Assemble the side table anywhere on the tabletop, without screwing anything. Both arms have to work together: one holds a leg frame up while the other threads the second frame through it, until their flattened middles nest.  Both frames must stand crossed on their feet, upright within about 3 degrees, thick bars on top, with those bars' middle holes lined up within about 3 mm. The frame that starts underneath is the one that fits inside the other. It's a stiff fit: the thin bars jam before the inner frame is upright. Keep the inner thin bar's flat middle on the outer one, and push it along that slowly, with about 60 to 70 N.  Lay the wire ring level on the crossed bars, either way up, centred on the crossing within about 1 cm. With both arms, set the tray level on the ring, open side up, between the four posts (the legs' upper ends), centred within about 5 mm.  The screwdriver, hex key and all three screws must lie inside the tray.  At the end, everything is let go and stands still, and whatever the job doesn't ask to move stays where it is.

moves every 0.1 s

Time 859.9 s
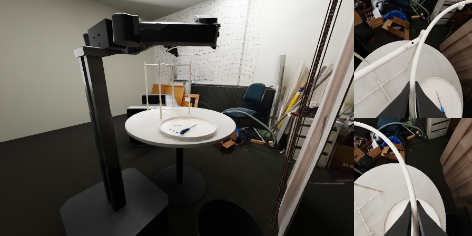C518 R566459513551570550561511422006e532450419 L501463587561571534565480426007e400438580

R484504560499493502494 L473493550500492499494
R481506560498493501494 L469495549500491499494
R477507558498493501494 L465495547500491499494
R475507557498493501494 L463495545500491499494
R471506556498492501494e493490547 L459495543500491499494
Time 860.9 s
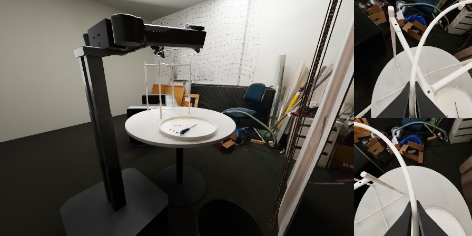C518 R543459563541570559575511435006e526444462 L466462623553572545578480440007e368440586

R454507544498495501494 L450497539501494499494e461509500
R453507541498496501494 L451499537500495498494
R449510536498497501494 L450502536499496499494
R447509531 L451501534499497498494
R459515523 L463508527499497498494
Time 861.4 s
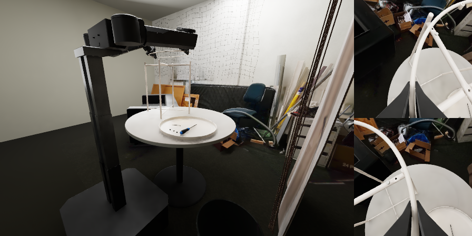C518 R523460579539570560576512437006e517443479 L444463638552571547579481441007e351443585

R471520517 L474514521499497498494
R485519509 L487511513499497499494
R490516505 L493507509498497500494
R492510503 L495501507499497499494
R492509503 L495499507499497499494
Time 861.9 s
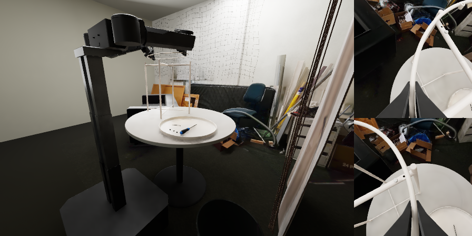C518 R519463581539570559576511437006e515444483 L441466640552571547579480442007e348445585

R492509503 L495499506499497499494
R492509503 L495499507499497499494
R492509502 L495499506
R493508502 L496499506
R494506501 L497499505
R494505501 L497499504
R495505501 L497499504
R493510503 L494501504500498501494
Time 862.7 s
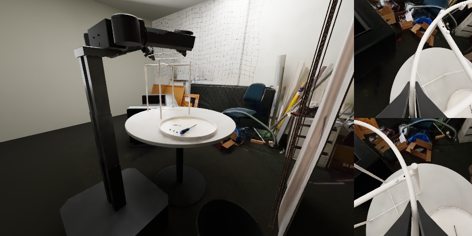C518 R519463582539570559577511437006e514445484 L440467641552571547579480442007e348445585

R492516504499498502494 L491505503500497502493
R491520505499497504494 L489508503500496503493
R491520505499497505494 L488509502501497504493
R492518504499497505494 L490511501501498503493
R492516504499497504494 L492511502502498502493
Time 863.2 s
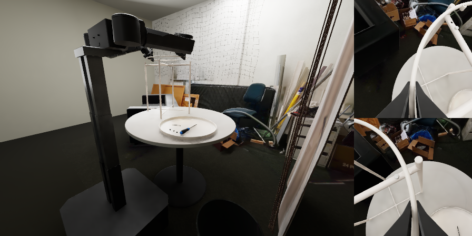C518 R518470584536572560578512438006e514449485 L438469641548573548582482445007e347445585

R493516502499498504494 L494513501
R493516501500498504494 L495513501
R494511501500498503494 L496509501
R494510500500499503494 L497507501
R494507500 L497506501
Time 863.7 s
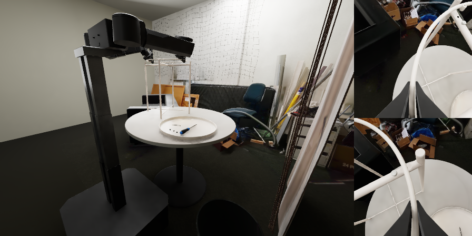C518 R517476585535572560578513439006e514453485 L437474641547573549582483446007e346447585

R494509500 L497507501
R494508499 L497506501
R494508499 L497505500
R495507500 L497505500
R495509499 L498506500
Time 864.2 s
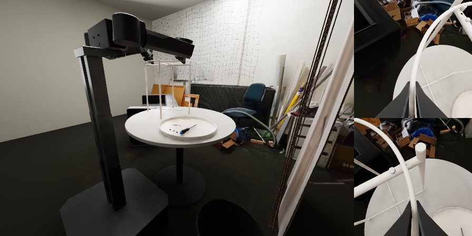C518 R517479585534572560578514439006e514455485 L437477641547573549583483446007e346448585

R495508499 L498506500
R495505499 L498503500
R495501499 L498500500
R495500499 L498500500
R495500499 L498500500
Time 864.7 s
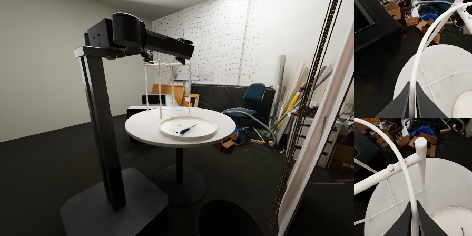C518 R517481585534573560578514439006e514456485 L437478641547574549583483446007e346448585

R496500499
R497500499
R497500500
R497500500
R498502499 L500502500
R498503499 L500503500
R498505499 L500504499
R498505499 L500504499
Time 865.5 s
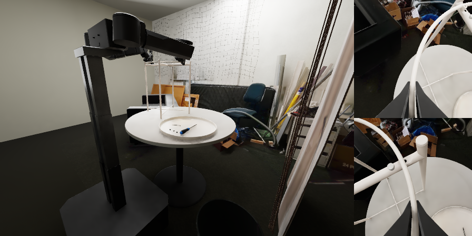C518 R516482585533573560578515439006e514457485 L436479641547573550583484446008e345449585

R499505499 L501505499
R499505499 L501504499
R500505499 L501504499
R500505499 L501505499
R500505499 L501505499
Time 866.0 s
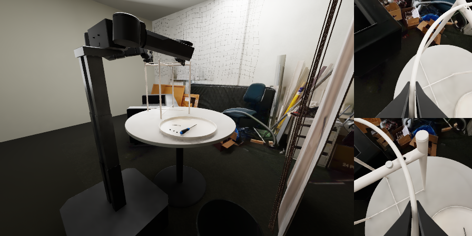C518 R516483585533573560578515439006e514458485 L436480641547573550583484446008e345449585

R500506499 L501506499
R500506499 L501505498
R500500500 L500500500
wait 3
R501501500 L500503500
R501502500 L501504500
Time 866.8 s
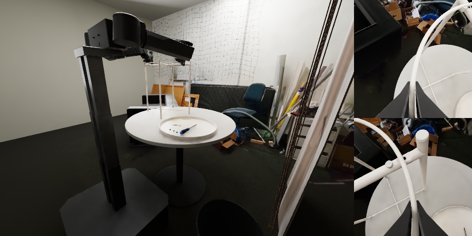C518 R516483585533573560578515439006e514458485 L436481641547573550583484446008e345450585

R501502499 L500504500
R500503499 L500505499
R501503499 L500505499
R500503499 L501504499
R500503499 L500503499
R500503499 L500503499
R500503499 L501503499
R500503499 L500503499
R501503499 L501503499
R500503499 L500503499
R501503499500500500524 L501503499500500500523
R500503499500500500524 L501503499500500500523
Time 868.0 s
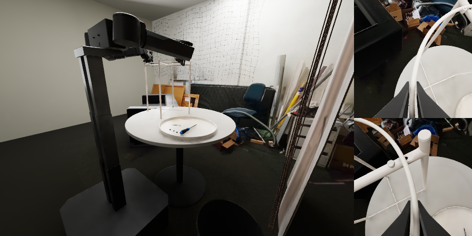C518 R515483585532573561579515441018e514459485 L436481642546572551583484447018e345450585

R502504498500501500520 L501504498500501500519
R506503498 L501502497
R506501498 L501501497
R506500499 L501499498
R504500499 L501499499
R502494500 L501492499
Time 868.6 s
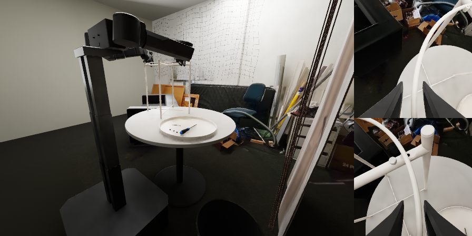C518 R515484585532573561579515441029e514459485 L436482642546573551583484447028e345450585

R501488500 L501486498
R501482500 L501476500
R503475500 L502468501
R503466500 L510456496
R504460499 L517448491501500499500
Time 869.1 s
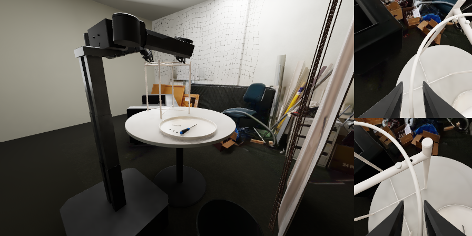C518 R514478584531574560579515441029e514455485 L435473641545574549584483448028e345446584

R512462484502502500500 L540458475501503497500
R519468467503504500500 L557477461500505496500
R525494452502504500500 L564496449498507497500
R524511449502503499500 L566498443499509497500
R512529452501502499500 L562498442500510497500
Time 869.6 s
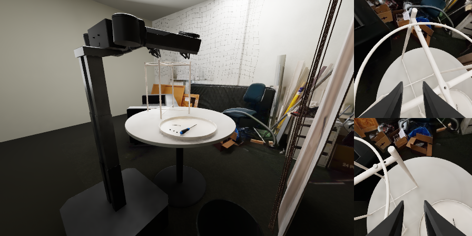C518 R524472567535573559574517435029e523452470 L458461624552571547581477445028e362441586

R505540456500501500500 L558499441500509498500
R503541458500501499500 L555500439500510498500
R507538457500502498500 L555500436500512498500
R508538457500503499500 L551502434500512499500
R509538457500503499500 L548502434500511499500e549507493
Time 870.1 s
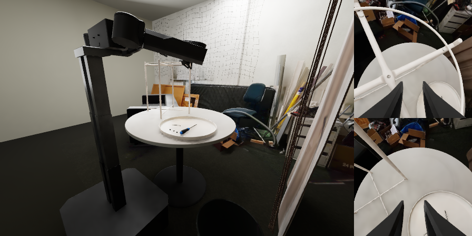C518 R527493547538573557571516432029e529468452 L482461597560570539572474436028e383442585

R509538456500503499500 L546503431501512500500e549506491
R511536455501504499500 L544506429501513500500
R511534455501504499500 L538510428503514502500
R511534455501504500500 L534515429504514503500
R512533454500504499500 L528529432506514505500
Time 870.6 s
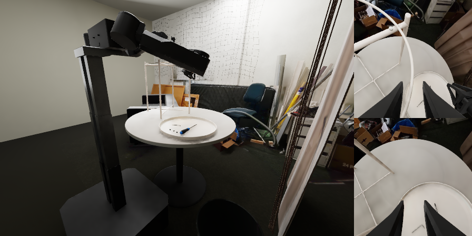C518 R532513526542573554567516427029e529482432 L500465567565570530560477423028e404445580

R512534453500505499500 L523538434507513505500
R512535454500504499500 L513552441505512504500
R511536454499504500500 L507558445504511502500
R512536452499505500500 L502567455502507500500
R514534453499504499500 L503569459501505498500
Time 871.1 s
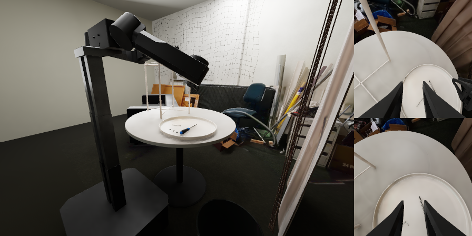C518 R537530507547572552562515423029e525490411 L505486547568568528550484415028e416457574

R514535453499504499500 L502573468499503499500
R516534452499505499500 L500574476498501501500
R517535451499506499500 L498573486498499503500
R520537450498507499500 L498573491499498504500
R520538449497506499500 L496574496500496504500
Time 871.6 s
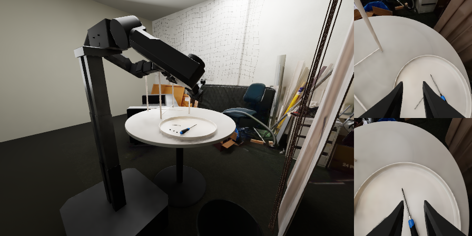C518 R541548486549571550559515421029e517492392 L504520539568568526550482415028e416486568

R520537450498506499500 L494575497500495505500e491554477
R521536448498506499500 L492575495501495505500e490553475
R522537448497506499500 L490577494500495505500
R522537447497507498500e488497481 L488572499501497503500
R522536447497507498500e489499484 L485570505502497503500
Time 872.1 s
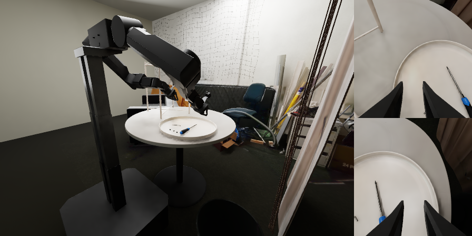C518 R547566465553570547554515417029e511491380 L500555538564570532556486418028e409510558

R518543454497505499500 L481570512501498503500
R517548463497504499500 L479570519501498503500
R514545477498504499500 L483562521501497503500
R503545490498502500500 L489556515501496503500
R497529496 L497531506501498502500
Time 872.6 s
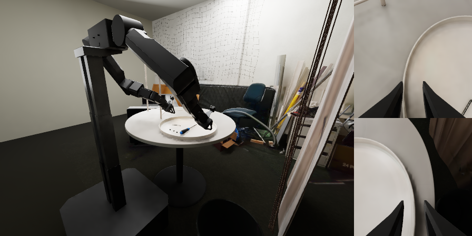C518 R552587451556571543549514414029e507498380 L492587543562571534558488419028e400523551

R500513497 L501512500
R505499501 L506498495
R505497502 L507496494
R505497502 L507496494
R505497502 L507496494
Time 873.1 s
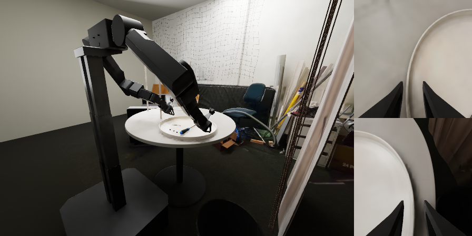C518 R551589451555572543549513414029e506500381 L492589543561572534558489419028e400524550

R504498501 L506496495
L504497499
L502498501
hold
hold
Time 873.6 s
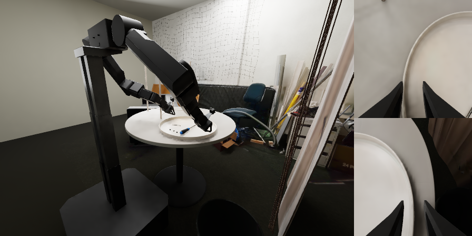C518 R552588452556571543549513414029e506500381 L493588542561571534558488419028e400524549

hold
R504504505500496500500 L492504498500496500500
R508508511500492500500 L484507496500492500500
R513512510499492500500 L479512491498491500500
R511516509499493500500 L479515486497492500500
R503515505500497501500 L488509490498495500500
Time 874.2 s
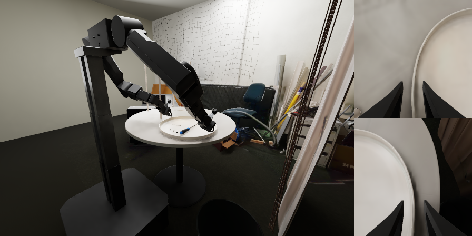C518 R557591456551570550561512421029e508501385 L486593542556572542567490427028e397528545

R498516501 L497508493
R496515501 L501510495
R496515503 L498513498
R496511505 L493515500499498502500
R497509504 L493514500499497502500
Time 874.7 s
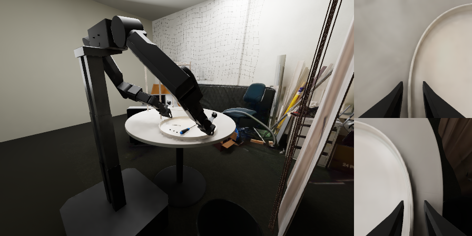C518 R557596456550571549560512421029e508504388 L486595541557571542568489427028e397529543

R497509503 L496512499
R496510503 L497512497
R495510504 L495514498
R496509504 L495514500
R496506504 L495510499
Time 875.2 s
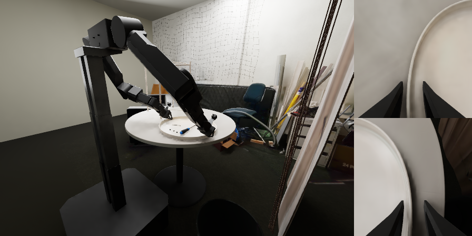C518 R557599456550571549560512421029e507506389 L487599540557571542568489428028e398530541

R497504503 L496507499
R496503503500500500471 L496505499499499501471
R496503503500500500471 L496505499499499501471
R495502505501499501483 L496504499499500500484
R496503501 L496504498
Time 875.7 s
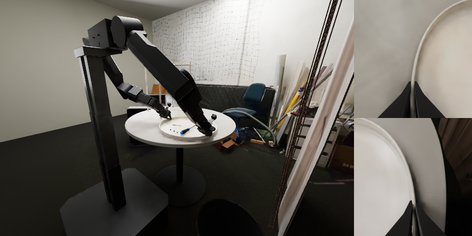C518 R557599457551571549560512421004e507506390 L487599541556571542568489428005e398530541

R496503501 L496504498
R496503501 L496504499
R496503501 L496504498
R496503501 L497503498
R497502501 L497503498
R497502501 L496503499
R497502502 L497503498
R497502502 L498503497
R497502501 L498503497
R497502501 L497503498
R498491501 L497492499
R498480501 L498480499
R500461499 L502461500
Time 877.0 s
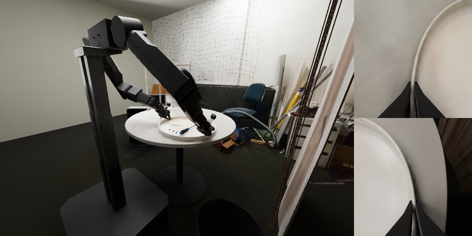C518 R554598456549573548560512421004e508504388 L483598539552575541570490429005e398530542

R505442500 L508444501
R518432494503498497496 L518432491502500495495
R529428491504497496496 L523427482504499493495
R529430485502499495496 L524430480503501493495
R525432483501501496496 L524434483502503494495
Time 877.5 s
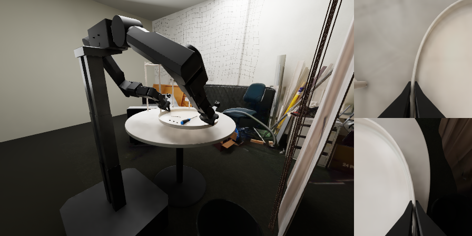C518 R557576450546574549562513423004e511485378 L485576532550576542572490431005e403524546

R520431492502501496496 L525431496502504495495
R520426497503502496496 L528427503503504494495
R519424500503503495496 L529425508503505494495
R518425501501503495496 L527428509503505494495
R514428504501503495496 L524431513503505495495e522455522
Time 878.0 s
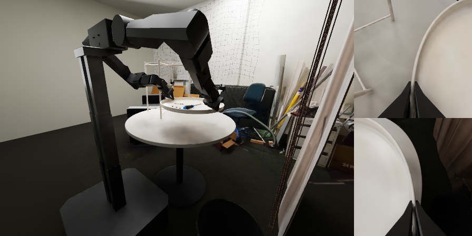C518 R561551446548574547557514419004e513463373 L493550533553576538568489427005e415507555

R513428506501504495496 L524432514503505495495e519454521
R512428507501504495496 L524433515503505495495
R511428509502503495496 L524432517504505495496
R513425512503502494496 L524430518504505494495
R514424511502502494496 L522430518503504495496
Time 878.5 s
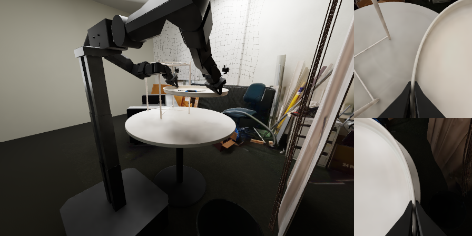C518 R562530446551575542551513415004e512444373 L502528537556576534562489422005e422488563

R513423514502501494496 L519429517503502495496
R513422517503501494496e486475491 L516427519503501495496
R507422520504500494496e486483489 L509428520503500494496
R501423523505499494496 L501428523503499494496e491453514
R501425526503498494496 L500431526502499495496
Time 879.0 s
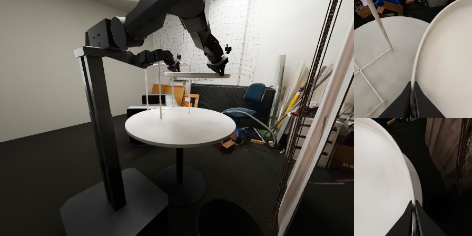C518 R564501451552576539548511413004e508438370 L506500544557576531559489420005e423465568

R506425530503498493496 L505432529503499495496
R513435534507498494496 L512433534503498495496
R508459528508500499496e518577512 L510454526503497495496
R512453532508499499496e523552529 L511457527502496495496
R517447533505499497496 L515454529502498497496
